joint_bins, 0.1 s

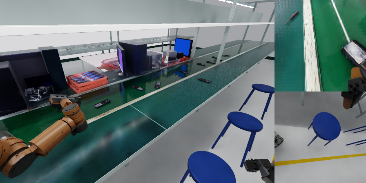R joints 81 -102 59 86 -109 -113 -69, 445 -555 29, 56 -1 -83, 2 100 0, 150, tips -94 -46 167, -184 -207 116, -161 -231 111, -38 -91 42, -19 -109 35. L joints -130 -78 -83 56 -124 64 -57, 825 503 41, -16 11 -98, 30 95 6, 77, tips -95 68 154, -122 148 153, -97 167 151, -37 91 43, -18 109 35. Torso joints 375. Base. Camera 86 0 600, 89 0 -47, 0 -100 -1

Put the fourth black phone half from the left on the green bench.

128 128 128 128 128 128 128 255 128 128 128 128 128 128 128 128 128 128 128 128 128 128 128 129 128 128 128 128 128 127 129 128 128 128 128 128 128 128 128 128 128 128 128 128 128 128 128 128 128 128
